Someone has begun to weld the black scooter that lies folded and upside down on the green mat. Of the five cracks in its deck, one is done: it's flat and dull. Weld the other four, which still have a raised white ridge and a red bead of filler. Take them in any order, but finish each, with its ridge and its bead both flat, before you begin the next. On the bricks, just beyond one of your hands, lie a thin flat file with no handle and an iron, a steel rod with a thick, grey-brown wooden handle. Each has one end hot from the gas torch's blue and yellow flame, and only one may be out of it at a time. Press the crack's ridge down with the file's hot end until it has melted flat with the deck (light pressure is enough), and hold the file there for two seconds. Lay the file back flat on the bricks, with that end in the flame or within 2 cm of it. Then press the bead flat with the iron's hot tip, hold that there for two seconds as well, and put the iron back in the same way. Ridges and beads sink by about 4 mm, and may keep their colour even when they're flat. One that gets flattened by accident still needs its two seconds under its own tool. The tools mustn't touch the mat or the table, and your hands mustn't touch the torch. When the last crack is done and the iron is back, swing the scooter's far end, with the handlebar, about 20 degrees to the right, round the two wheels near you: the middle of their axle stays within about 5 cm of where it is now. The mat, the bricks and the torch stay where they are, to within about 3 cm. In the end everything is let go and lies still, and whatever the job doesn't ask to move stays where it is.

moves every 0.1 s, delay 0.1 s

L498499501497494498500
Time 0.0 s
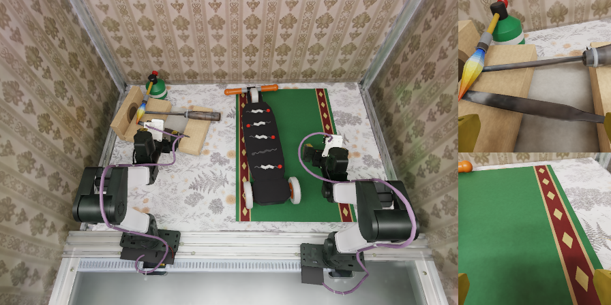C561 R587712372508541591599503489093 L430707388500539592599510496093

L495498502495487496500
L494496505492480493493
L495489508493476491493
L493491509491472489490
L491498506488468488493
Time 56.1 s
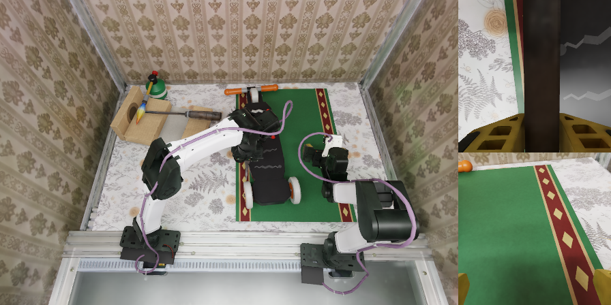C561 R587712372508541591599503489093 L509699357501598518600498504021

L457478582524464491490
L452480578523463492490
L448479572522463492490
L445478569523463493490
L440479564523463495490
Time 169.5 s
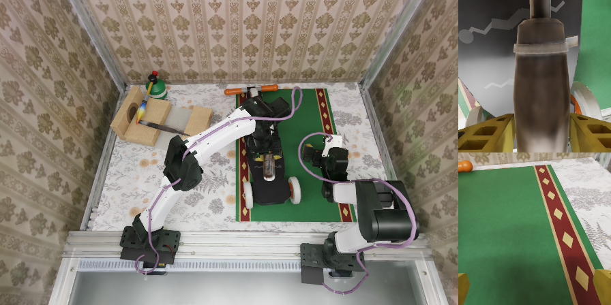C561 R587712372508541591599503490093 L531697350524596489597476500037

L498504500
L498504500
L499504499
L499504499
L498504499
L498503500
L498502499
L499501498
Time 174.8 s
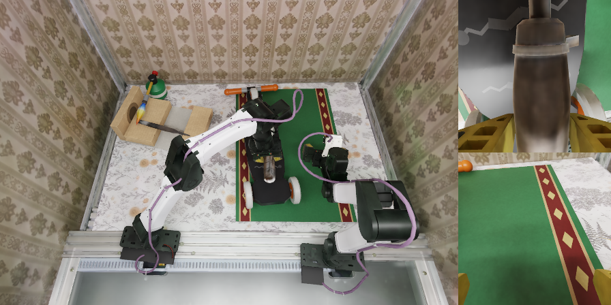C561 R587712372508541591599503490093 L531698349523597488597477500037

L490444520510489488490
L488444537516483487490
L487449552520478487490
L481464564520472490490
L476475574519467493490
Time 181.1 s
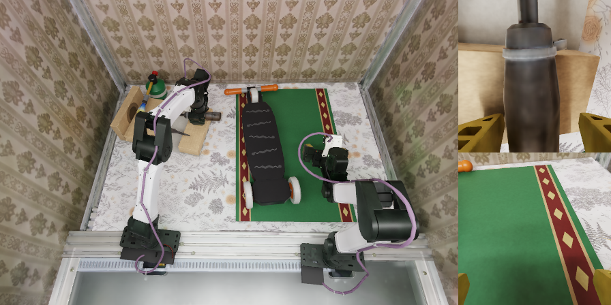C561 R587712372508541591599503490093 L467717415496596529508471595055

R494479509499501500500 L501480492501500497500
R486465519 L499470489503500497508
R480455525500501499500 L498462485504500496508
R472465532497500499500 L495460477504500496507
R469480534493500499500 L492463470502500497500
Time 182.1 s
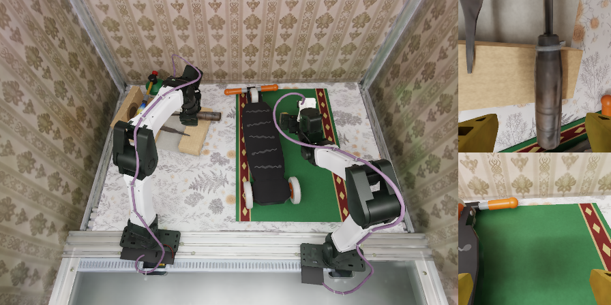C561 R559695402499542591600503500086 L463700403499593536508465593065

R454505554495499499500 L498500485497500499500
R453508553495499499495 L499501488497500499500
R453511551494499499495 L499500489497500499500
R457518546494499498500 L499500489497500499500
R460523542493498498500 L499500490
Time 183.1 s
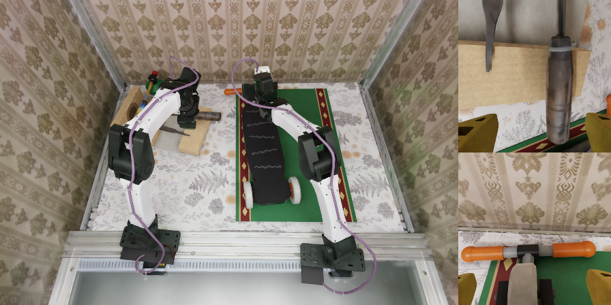C561 R527700438490545589599503510082 L462699399499594534508466594065

R497540499491501497500 L501502499
R498531499494500498500 L501505500
R496521500497499500500 L501508500498500500500
R496514501 L500507501
R496512501 L500505503
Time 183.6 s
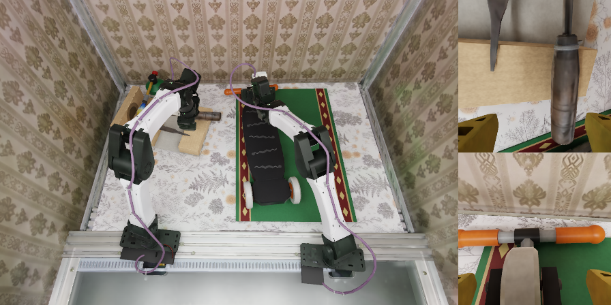C561 R527706438491550586600501510082 L463700398500594533508467594065

R496512501 L500505503
R497512501 L501505503
R497512501 L501505503
R497511501 L501505503
R497507501 L501505503
R497501501 L501504502
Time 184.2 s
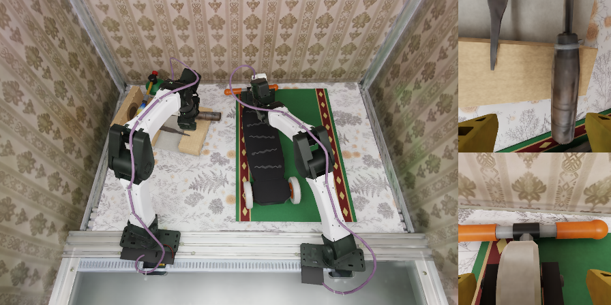C561 R527711438491552585600501510082 L463700398500595533508467594065

R497495501 L501504503
R497494502 L500504503
R497494501 L500504503
R498495501 L500502502
R499498500 L501499502
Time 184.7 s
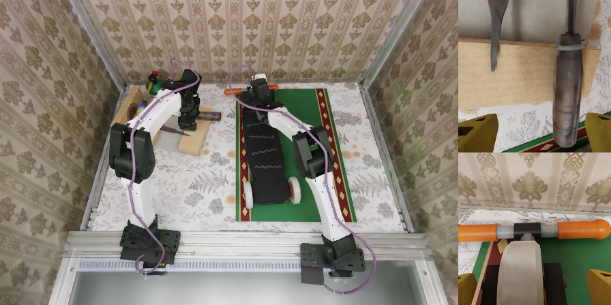C561 R526710438491550586599502510082 L463702398500595531508469595065

L501498502
L500498501
hold
hold
hold
R501499500500500499460
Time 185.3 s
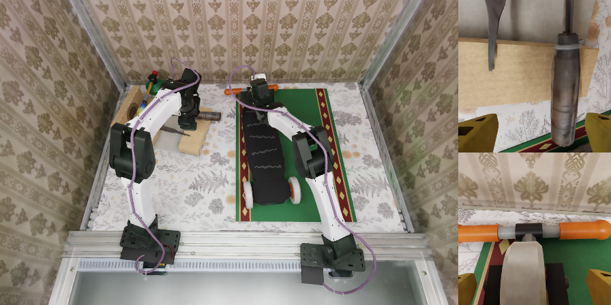C561 R526710438490550586599502510082 L463701399500595532508468594065

R500499500500500499460
R500499500500500499460
R501500499499500499460
R501501499499501499467
R503501499499501499473
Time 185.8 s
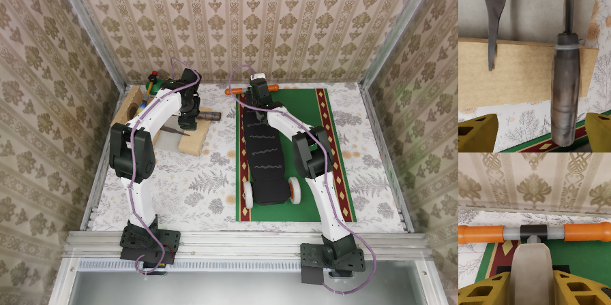C561 R525709438489550586599502511028 L463701399500595532508468594065

R503502499499501499473
R503502500499501499473
R502486500502501500490
R502471500504501501490
R502478500503501501490
R502485500502501500490
R502484500
R502484500
R502484500
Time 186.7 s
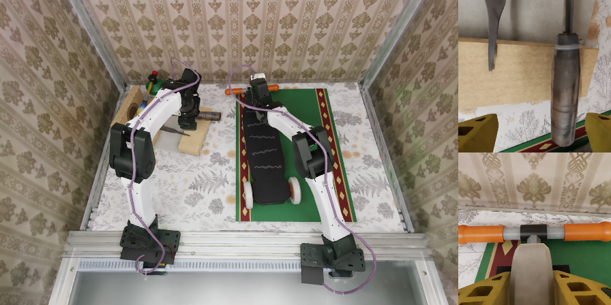C561 R526709438489551586599502511028 L463701399500595532508468594065

R502484500
R502484500
R502485500
R502485500
R502485500
R502485500
R501486501
R500486501503500501490
R500486502503500501490
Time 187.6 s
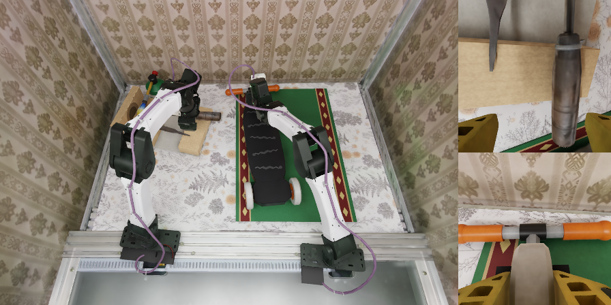C561 R526709437491552585599502510028 L463701399500595532508468594065

R499486503504500502490
R499487503504500502490
R499487504504500502490
R499487504504500502490
R499487503504500502490
R499487503504500502490
R499488503504500502490
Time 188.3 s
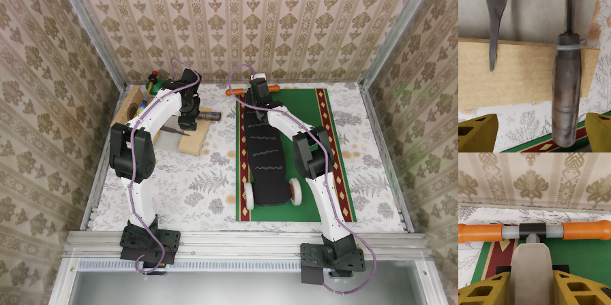C561 R526709437491552585600501510028 L463701399500595532508468595065

R499489503504500501490
R498491504504500501490
R498492504503500501490
R499493504503500501490
R499493504503500501490
R498494504503500501490
R498494504503500501490
R499494503503500501490
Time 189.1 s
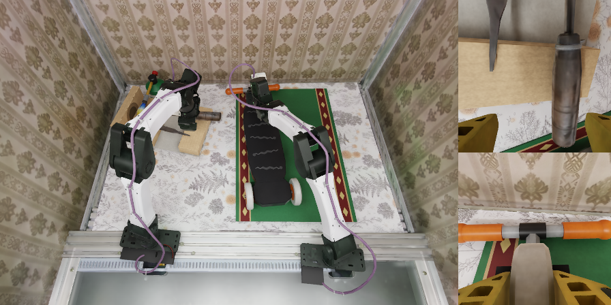C561 R526708437491551585599502510028 L463701399500595532508468595065

R499495503
R499496502
R500498501
hold
hold
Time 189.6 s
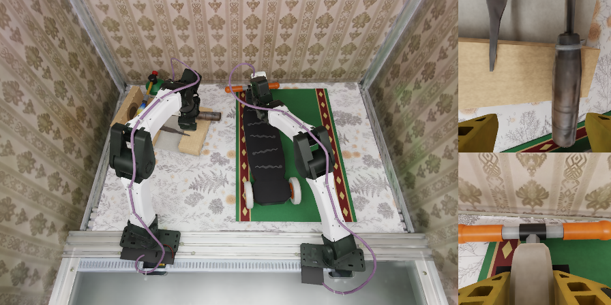C561 R526706438490549586599502510028 L463701399500595532508468595065

R513506499498503500490
R526512499497505499490
R535511498498508499490
R545510499498511499490
R554509499498513499490
R557508498498514500490
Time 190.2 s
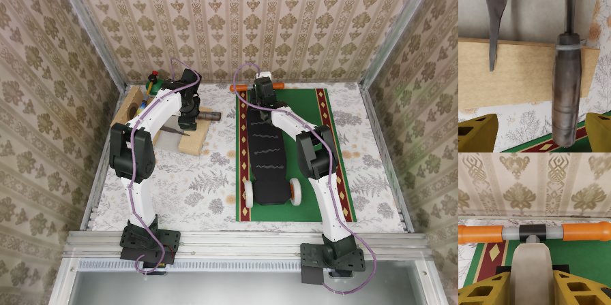C561 R533706438495548588600503504028 L463701399500595532508468595065

R557507495498514500490
R556507493498514500490
R553509491497513500490
R550511490497513500490
R544515489496511500490
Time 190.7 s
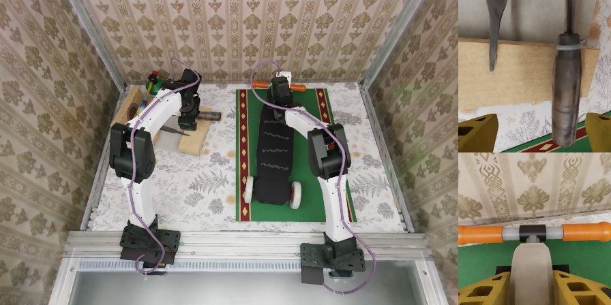C561 R554705437512546588599503485028 L463701399500595532508468595065

R539519489496510499490
R529522490496507499490
R522525491495505499490
R510521493495503500490
R501516495494501500490
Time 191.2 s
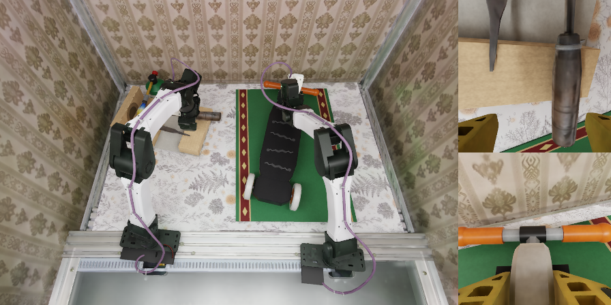C561 R563706435519545587597503477028 L463701399500595532508468595065

R500515495494500500490
R500515495494500500490
R501516495494500500490
R500516495494500500490
R500515495494500500490
R500515495495500500490
R501515495495500500490
R501514495495500500490
R500513496495500500490
R500512497496500500490
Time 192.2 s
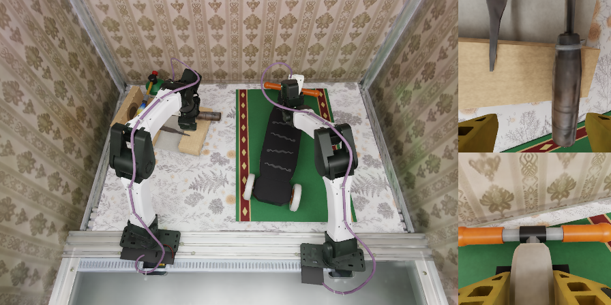C561 R564708434520547586597503476028 L463701399500595532508468595065

R500509498
R500507499
R500506500
R500505500
R500505500
R499505500
R500505500
R499505500
R499505500
R499505500
R500505500
R500504500
R500504500
R500504500499500499540
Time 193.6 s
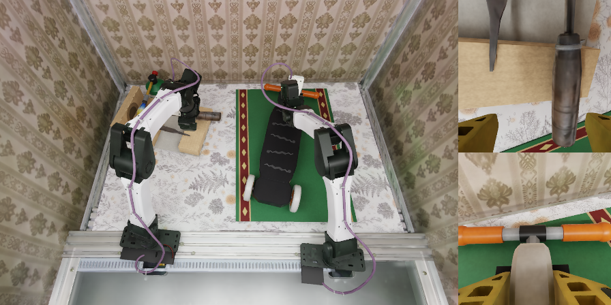C561 R564708434520548585597503476028 L463701399500595532508468595065

R500504500499500499540
R500505500499500499540
R501514495496500499510
R502519492494500498505
R502519492494500498500
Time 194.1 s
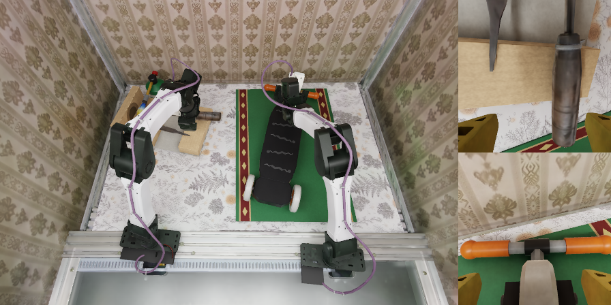C561 R563704436519544588597505476075 L463701399500595532508468595065

R502519492494500498500
R502519492494500498500
R503508490495500499500
R503495488497500500500
R503480486500500500500
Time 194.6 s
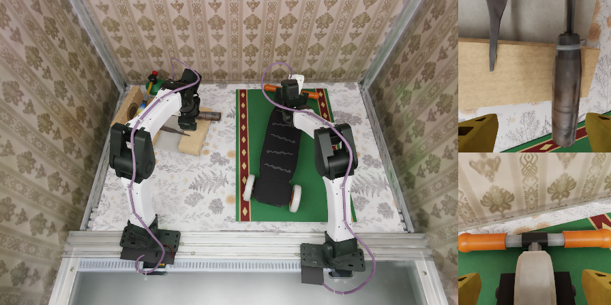C561 R564709434520548586597503476075 L463701399500595532508468595065

R503462485504500501500
R502450488507500502500
R502447491508500502500
R501460495506500502500
R501476496504500501500
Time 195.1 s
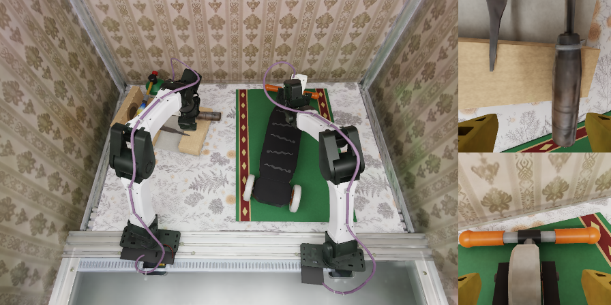C561 R565700430519545587597504476075 L463701399500595532508468595065

R500487497
R500489497
R500485499
R500485499
R500485499
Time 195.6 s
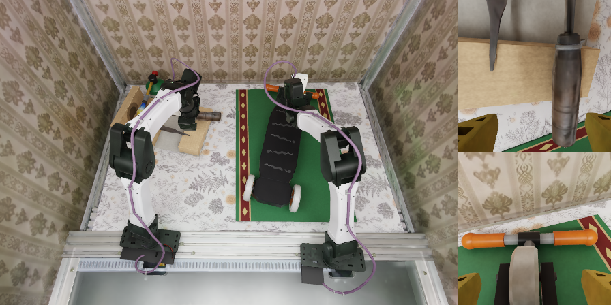C561 R565700429519546587597504476075 L463701399500595532508468595065

R500486499
R500490500
R500497500
hold
R500503500
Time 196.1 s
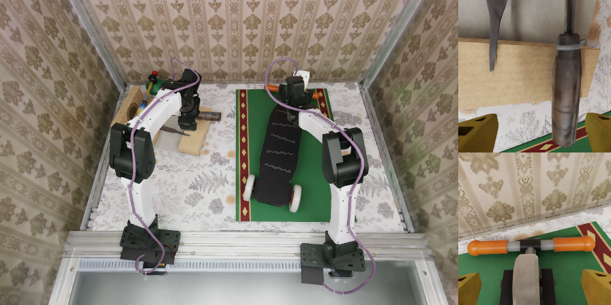C561 R565696429519543588597505476075 L463701399500595532508468595065

R500503500
R500503500
R500503500
R500503500
R500503500
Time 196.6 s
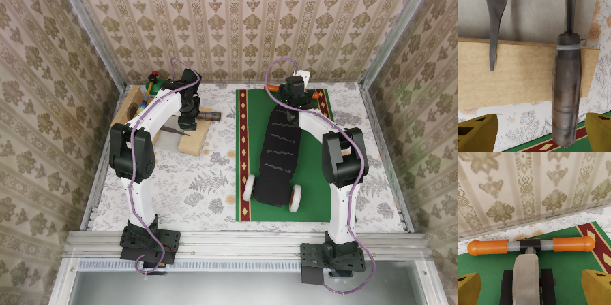C561 R565696429519543588597505476075 L463701399500595532508468595065

R500502500
R500503500
R500503500
R500503500
R500502500
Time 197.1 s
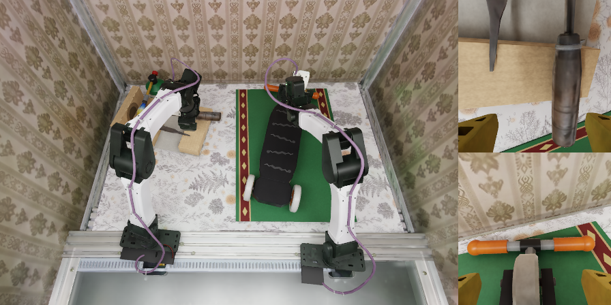C561 R565696429519543588597505476075 L463701399500595532508468595065

hold
hold
hold
hold
hold
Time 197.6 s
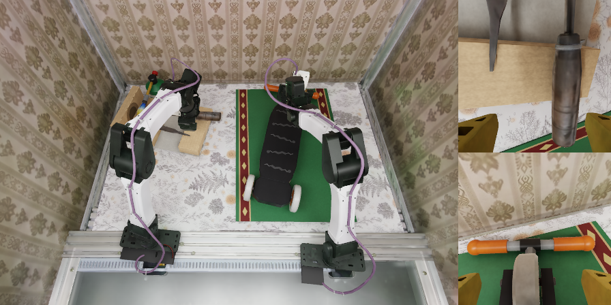C561 R565696429519543588597505476075 L463701399500595532508468595065

done
